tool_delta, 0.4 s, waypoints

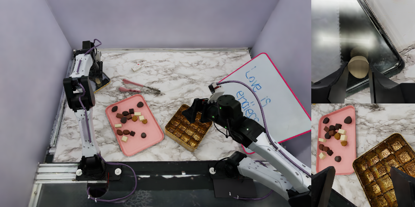R 159 744 389, -55 45 70, 82 43 37, 88. L -337 929 691, -4 95 31, 100 2 8, 31. Camera 953, 0 87 50, 100 0 0

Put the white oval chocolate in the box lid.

R500500500 L505503497498502502489
